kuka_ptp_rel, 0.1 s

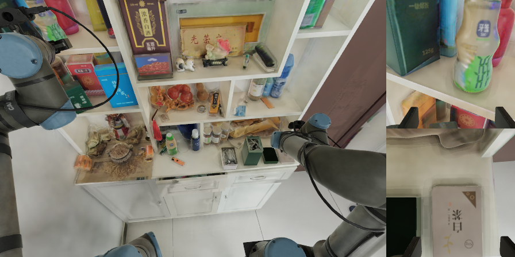R joints -107 -107 -116 -39 93 -13, 488 -582 68, 17 -2 -98, -7 -100 0, 88. L joints -68 -75 -89 -39 93 -4, 556 395 689, 86 37 -36, 42 -91 5, 87. Camera -44 -18 972, 64 -4 -77, -8 -100 -2

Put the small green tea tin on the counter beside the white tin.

R: GRIP(87.3)
L: PTP_REL {A1 -0.07, A2 0.91, A3 -2.28, A4 1.59, A5 0.53, A6 -0.61}
L: GRIP(87.2)
